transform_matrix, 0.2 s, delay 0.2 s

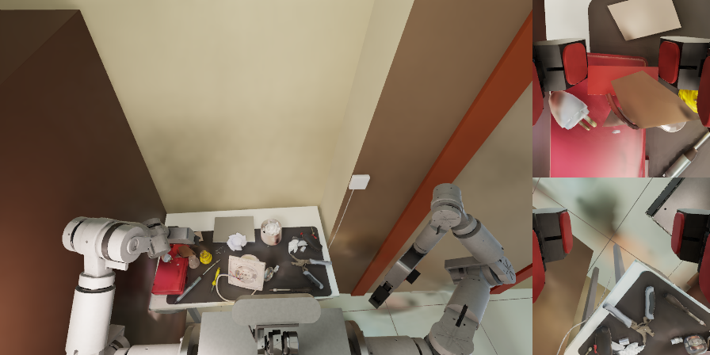R 252 -432 207, -6 5 -100, -61 79 8, 106. L 537 380 77, 37 3 -93, -5 -100 -5, 55. Camera -114 32 1259, 66 -3 -75, -3 -100 1
right matrix: -0.789 -0.611 -0.062 0.252 -0.614 0.788 0.048 -0.432 0.019 0.076 -0.997 0.207; gripper: 0.106
left matrix: 0.929 -0.047 0.366 0.537 -0.062 -0.998 0.029 0.380 0.364 -0.050 -0.930 0.077; gripper: 0.055

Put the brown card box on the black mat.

right matrix: -0.788 -0.612 -0.061 0.252 -0.615 0.787 0.048 -0.432 0.019 0.076 -0.997 0.207
left matrix: 0.932 -0.048 0.360 0.536 -0.064 -0.998 0.031 0.377 0.358 -0.051 -0.932 0.096; gripper: 0.052
